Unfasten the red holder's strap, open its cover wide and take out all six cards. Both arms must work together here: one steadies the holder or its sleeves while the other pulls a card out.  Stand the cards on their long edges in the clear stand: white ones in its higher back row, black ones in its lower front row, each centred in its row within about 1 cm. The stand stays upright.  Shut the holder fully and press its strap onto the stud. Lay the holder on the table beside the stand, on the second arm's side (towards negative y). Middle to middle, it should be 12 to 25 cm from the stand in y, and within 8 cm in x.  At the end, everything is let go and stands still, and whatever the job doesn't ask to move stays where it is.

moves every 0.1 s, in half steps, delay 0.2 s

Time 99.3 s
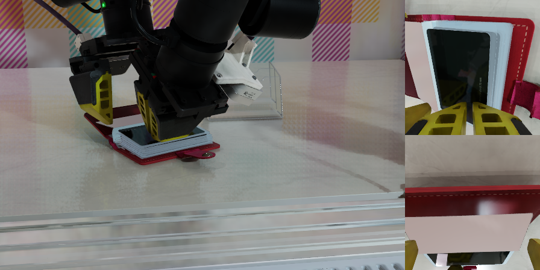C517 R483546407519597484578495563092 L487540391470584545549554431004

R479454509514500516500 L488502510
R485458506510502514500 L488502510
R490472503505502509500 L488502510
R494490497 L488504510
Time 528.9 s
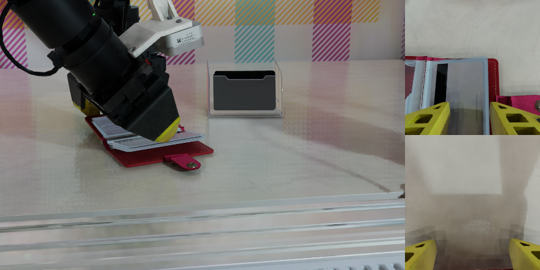C517 R472550421503600505586495550060 L487540391556575536548506412033

L497506510
L494506511
L494506513
L494506515
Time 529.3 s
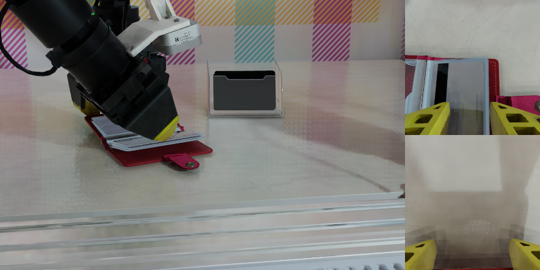C517 R472550421503600505586495550060 L487540391556575535548505412033

L494508515503502505500
L492508517503502505500
L491508519503502506500
L489508521503502506500
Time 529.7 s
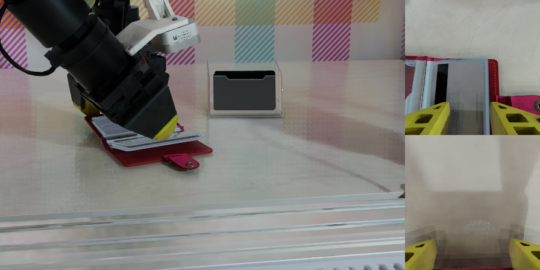C517 R472550421503600505586495550060 L487540391557574534547504412033

L491508521503500506500
L491508519503500506500
L491508519503500506500
L491510519503500506500
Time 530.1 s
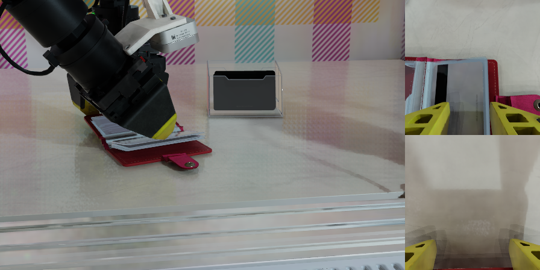C517 R472550421502600506586495550060 L486540392558574533546504411033

L491510519503498506500
L493506519503498506500
L494502517505496507500
L494502517505496507500
